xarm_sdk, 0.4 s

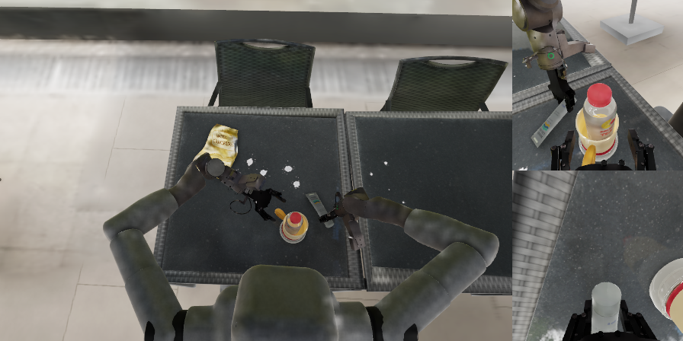R 348 -232 43, 5 19 -98, -33 93 17, 35. L 344 -31 209, -45 -79 -42, -87 50 0, 70. Camera 64 31 1231, 39 1 -92, -2 -100 -2
right.set_servo_cartesian([347.9, -232.4, 43.0, 170.4, 6.5, -161.3])
right.set_gripper_position(420)
left.set_servo_cartesian([343.6, -30.8, 209.1, -180.0, -65.1, -120.0])
left.set_gripper_position(842)

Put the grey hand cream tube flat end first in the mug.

right.set_servo_cartesian([350.9, -226.9, 83.6, 162.3, -3.8, -173.2])
right.set_gripper_position(0)
left.set_servo_cartesian([354.3, -19.6, 210.5, -179.5, -65.0, -120.2])
left.set_gripper_position(850)
